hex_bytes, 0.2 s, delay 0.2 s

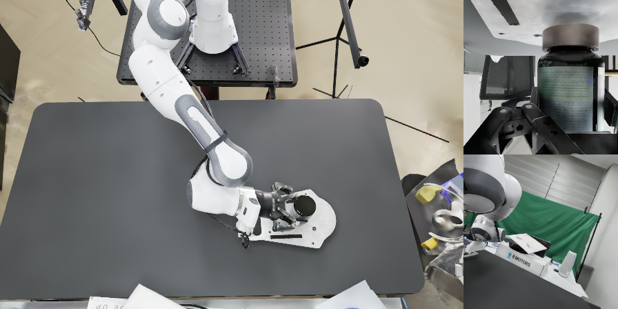R 206 1005 330, 93 35 -2, 3 0 100, 63. Camera 1102, 0 89 46, 100 0 0

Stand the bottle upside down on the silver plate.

800800800800800800BD1
